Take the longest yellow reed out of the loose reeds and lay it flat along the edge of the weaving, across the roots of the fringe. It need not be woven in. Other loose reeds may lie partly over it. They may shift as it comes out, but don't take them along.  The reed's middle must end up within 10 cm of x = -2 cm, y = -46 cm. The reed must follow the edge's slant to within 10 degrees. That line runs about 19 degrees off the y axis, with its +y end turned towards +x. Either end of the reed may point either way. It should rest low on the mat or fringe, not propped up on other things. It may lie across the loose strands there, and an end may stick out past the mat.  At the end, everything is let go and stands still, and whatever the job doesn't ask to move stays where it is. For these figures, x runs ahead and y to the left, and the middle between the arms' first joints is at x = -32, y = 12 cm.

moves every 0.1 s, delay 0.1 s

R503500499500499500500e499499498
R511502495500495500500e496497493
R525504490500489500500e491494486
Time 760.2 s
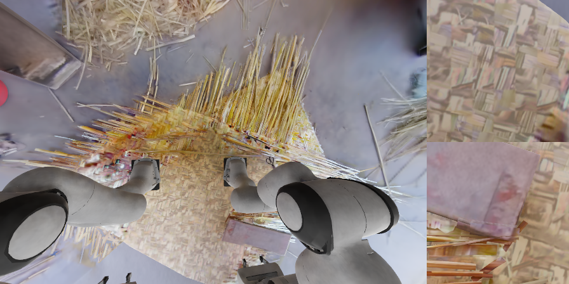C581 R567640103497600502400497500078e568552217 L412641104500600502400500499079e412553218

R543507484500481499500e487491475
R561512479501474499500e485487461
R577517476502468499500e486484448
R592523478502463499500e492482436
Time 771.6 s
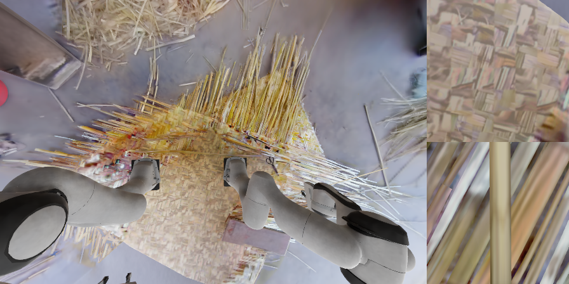C581 R697702154499600499519500402007e621567172 L412641104500600502400500499078e412553218

R502499499
hold
R501502500
R501502500
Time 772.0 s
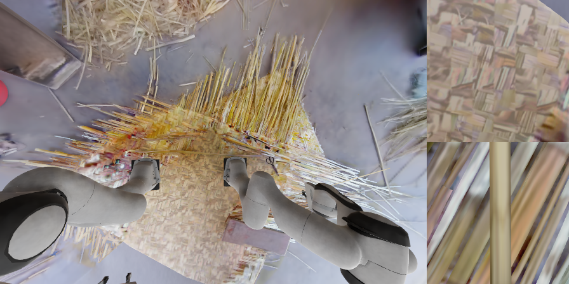C581 R697701154500600500519500402007e620566172 L412641104500600502400500499078e412553218

R501502500
R501502500
R501502500
R501502500
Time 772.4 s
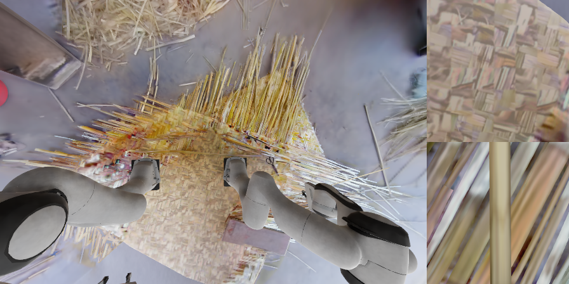C581 R697701154500600500520500402008e620566172 L412641104500600502400500499078e412553218

R501502500
R501502499
R501500500
R500498501501499500493
R498493506501495500493
R496488511501492500493
R492482520500485500493
R487477527500479500493
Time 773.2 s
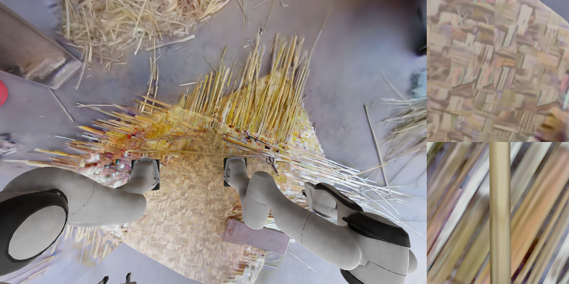C581 R697701156499600500526501403008e619566172 L412641104500600502400500499078e412553218

R481475535499472500493
R476475540499467499493
R472479543499463499493
R471484544499461499493
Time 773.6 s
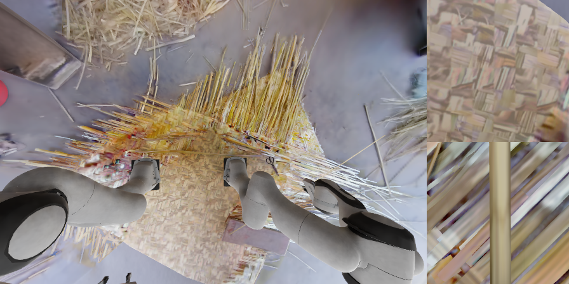C581 R694696166499600502552502414008e615562175 L412641104500600502400500499078e412553218

R471489544498461499493
R472492543498461498493
R473494543499460498493
R474494543499460497493
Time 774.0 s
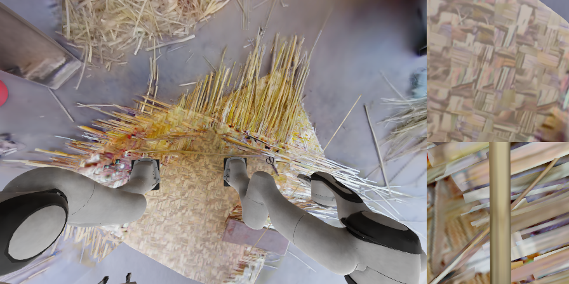C581 R687695181498600501581503442008e610558178 L412641104500600502400500499078e412553218

R475494543499460497493
R476494543499460497493
R476493543499460497493
R476493543499460497493
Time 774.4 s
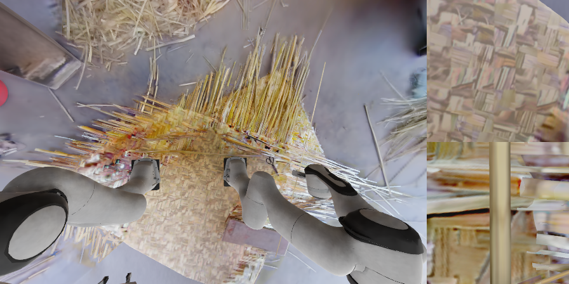C581 R680695195497600502598503480008e607557181 L412641104500600502400500499078e412553218

R476494543499460497493
R476494543499460497493
R476494544499460497493
R476494545499460497493
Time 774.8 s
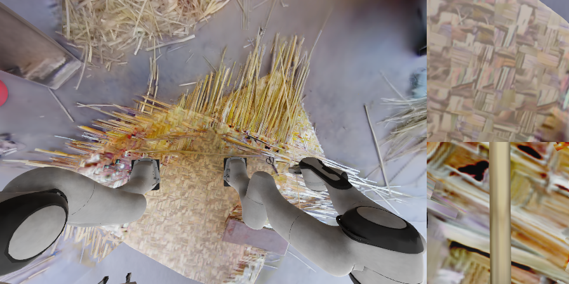C581 R673694209497600502598503522008e605555184 L412641104500600502400500499078e412553218

R477495545499460496493
R477495545499460496493
R477499545499460497493
R477504545499460497493
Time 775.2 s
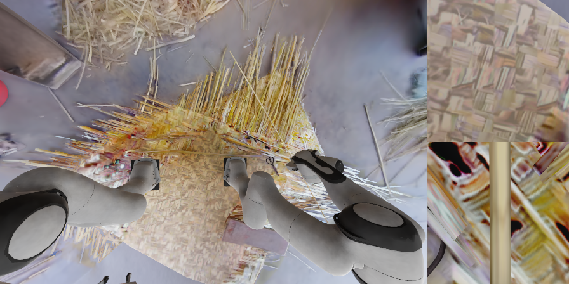C581 R666694223497600501580502559008e604555187 L412641104500600502400500499078e412553218

R479514543500462497493
R481525541500465498493
R484538536501471499493
R488548531502475500493
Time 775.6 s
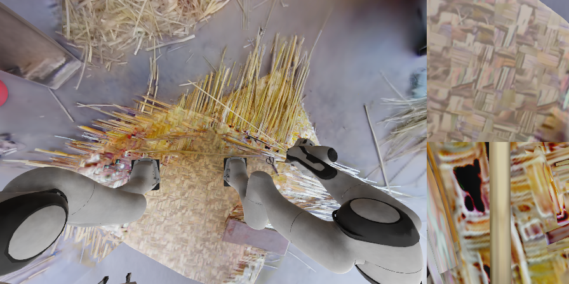C581 R659696235500600498551501586008e606556191 L412641104500600502400500499078e412553218

R495553523502483501493
R501556519502490501493
R505553513501496501493
R507549510
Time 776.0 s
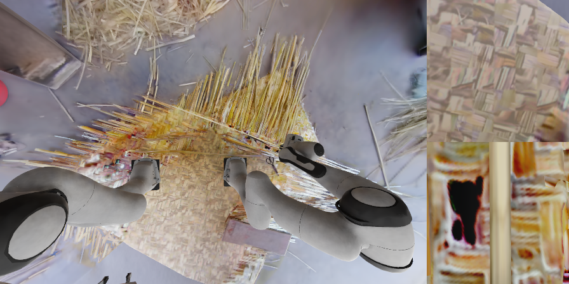C581 R655709241499600499533501595008e617563195 L412641104500600502400500499078e412553218

R507539508
R508530507
R507519506
R507511505500502498493
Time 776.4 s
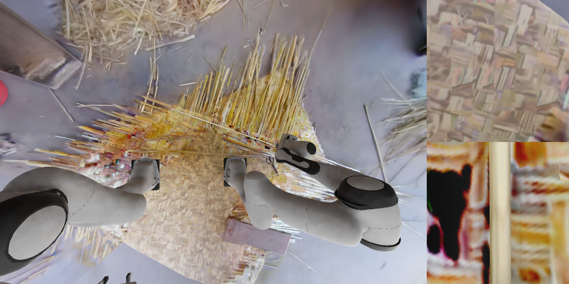C581 R655719241498600500531501595008e625571199 L412641104500600502400500499078e412553218

R507506505500502497493
R506504504500502497493
R506504504500502498493
R505504504
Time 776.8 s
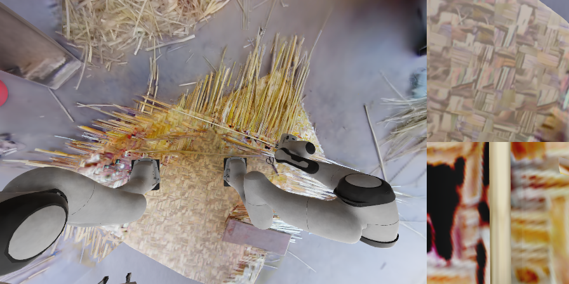C581 R656721242498600500531501595008e626573200 L412641104500600502400500499078e412553218

R504504504
R503504503
R501503501
R500502500
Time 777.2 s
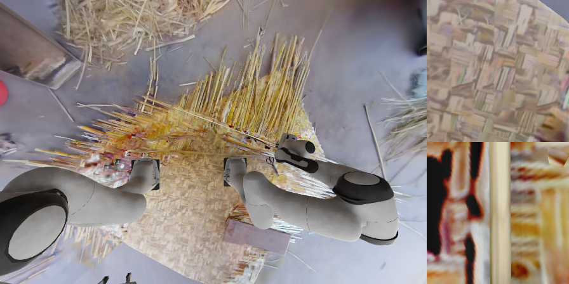C581 R657721243500600500533501595008e626573202 L412641104500600502400500499078e412553218

hold
hold
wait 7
R500499500500500500523
R500499500500500500523
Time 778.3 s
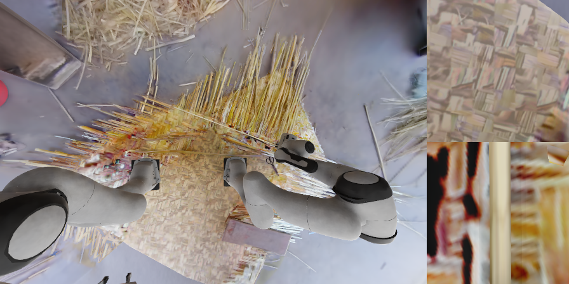C581 R657722243499600500533501594008e627574202 L412641104500600502400500499078e412553218

R500499500500500500521
hold
hold
hold
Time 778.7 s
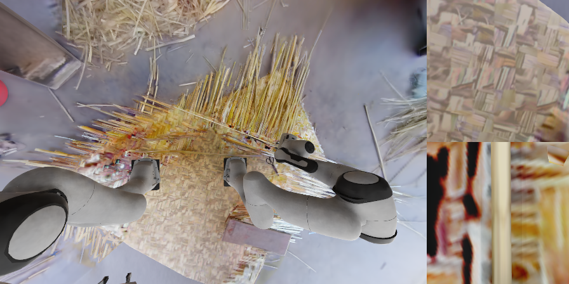C581 R657722243499600500533501594030e627574202 L412641104500600502400500499078e412553218

hold
hold
R500487500
R500475500
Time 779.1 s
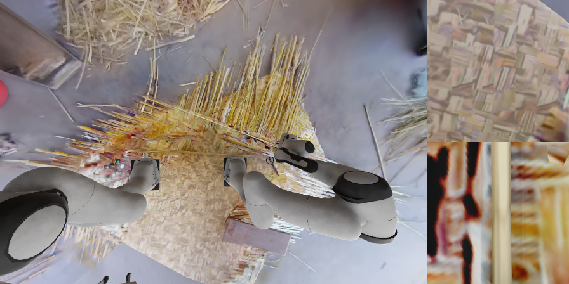C581 R657722243499600500533500594029e626573201 L412641104500600502400500499078e412553218

R500450499500500500507
R498430495499500500507
R494417491498499500509
R491413487497498500505
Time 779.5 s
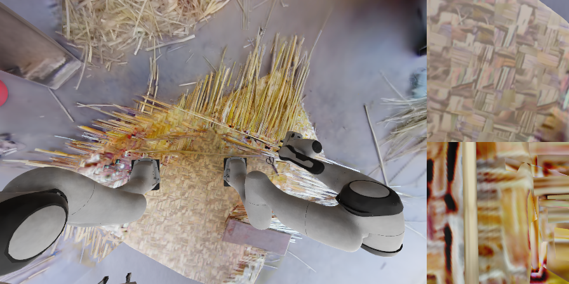C581 R659714246500600503534498594035e623569196 L412641104500600502400500499078e412553218

R487438484496498500500
R486465484496498500500
R485489486497498501500
R487501491499499503500
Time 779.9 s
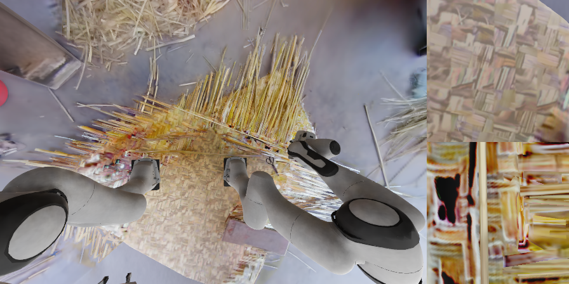C581 R660691245502600501534498594039e605555191 L412641104500600502400500499078e412553218

R489505494500499504500
R492504496500499503500
R494502497
R496501499
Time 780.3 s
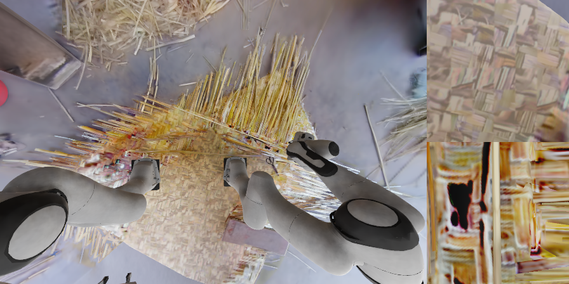C581 R658691243501600500534500594039e603554191 L412641104500600502400500499078e412553218

R498500500
hold
hold
hold
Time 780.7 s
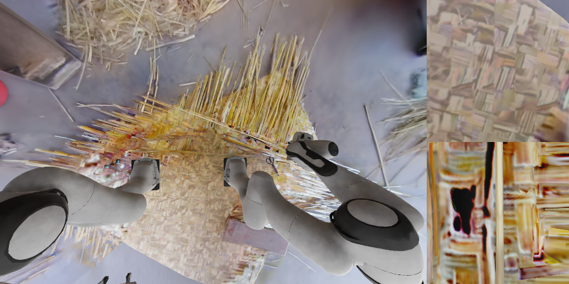C581 R657692243500600500533500594039e603554191 L412641104500600502400500499078e412553218

hold
hold
hold
hold
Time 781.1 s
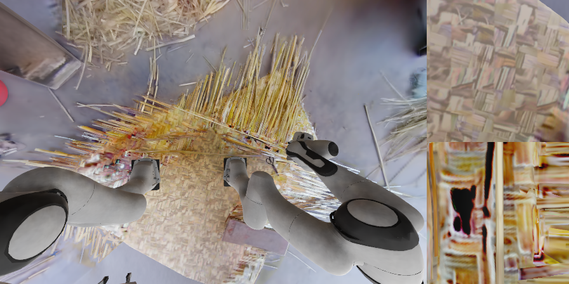C581 R657692243500600500533500594039e603554191 L412641104500600502400500499078e412553218

hold
hold
hold
hold
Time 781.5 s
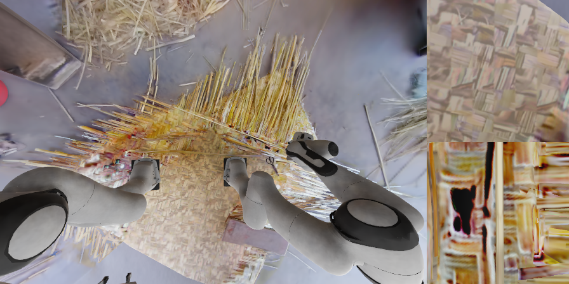C581 R657692243500600500533500594039e603554191 L412641104500600502400500499078e412553218

hold
hold
hold
hold
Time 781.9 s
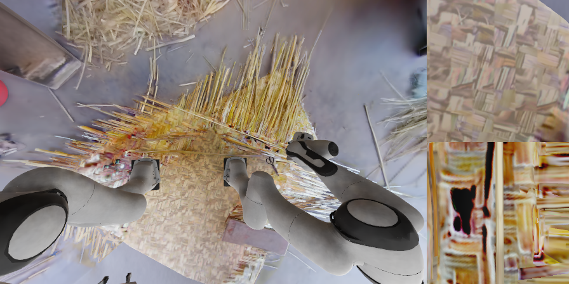C581 R657692243500600500533500594039e603554191 L412641104500600502400500499078e412553218

done
